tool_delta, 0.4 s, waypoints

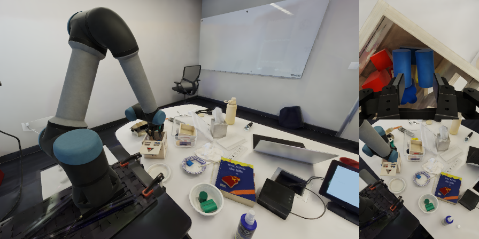R -168 535 808, 11 99 6, 85 -12 51, 35. Camera 663, -1 45 89, 100 2 0

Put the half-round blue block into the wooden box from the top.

R500504468500500501502
